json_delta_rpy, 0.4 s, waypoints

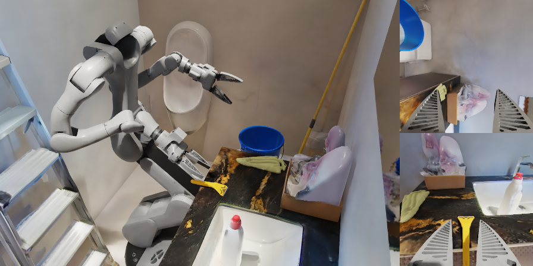R 423 -144 82, 86 -7 -50, -9 -100 0, 57. L 444 245 268, 94 -1 -34, 34 3 94, 119. Camera 803 -1230 1063, -28 78 -56, 94 34 0

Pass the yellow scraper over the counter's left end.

{"right": {"position": {"x": 7.4, "y": -0.7, "z": -16.9}, "rotation": {"roll": 0.0, "pitch": -0.1, "yaw": 0.1}, "grip": 0.47}}
